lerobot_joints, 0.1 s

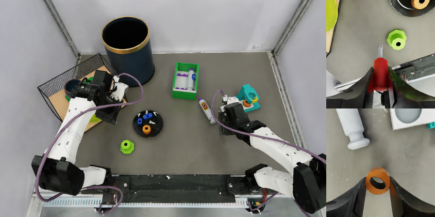R joints 24 65 31 -20 11 15, 244 -220 57, 59 7 -81, 11 -99 -1, 38. L joints -11 74 73 -74 3 13, 222 265 188, 25 -10 -96, -41 -91 -1, 22. Camera -157 31 965, 48 3 -87, 1 -100 -3
{"right_j1.pos": 24.0, "right_j2.pos": 64.7, "right_j3.pos": 30.5, "right_j4.pos": -20.0, "right_j5.pos": 10.6, "right_j6.pos": 14.7, "right_grip.pos": 43, "left_j1.pos": -11.5, "left_j2.pos": 73.8, "left_j3.pos": 72.7, "left_j4.pos": -73.6, "left_j5.pos": 3.1, "left_j6.pos": 13.1, "left_grip.pos": 25}

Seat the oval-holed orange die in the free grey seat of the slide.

{"right_j1.pos": 21.3, "right_j2.pos": 73.0, "right_j3.pos": 40.0, "right_j4.pos": -22.9, "right_j5.pos": 18.1, "right_j6.pos": 26.0, "right_grip.pos": 0, "left_j1.pos": -11.5, "left_j2.pos": 73.8, "left_j3.pos": 72.7, "left_j4.pos": -73.6, "left_j5.pos": 3.1, "left_j6.pos": 13.1, "left_grip.pos": 0}
